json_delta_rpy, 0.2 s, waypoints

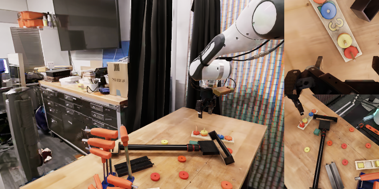R 511 -390 120, 0 0 -100, 16 99 0, 79. Camera 153 463 475, 68 -69 -25, -72 -70 -2

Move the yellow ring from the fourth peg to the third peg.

{"arm": {"position": {"x": -1.2, "y": 2.0, "z": -7.3}, "rotation": {"roll": 0.2, "pitch": 0.3, "yaw": -0.4}, "grip": 0.72}}
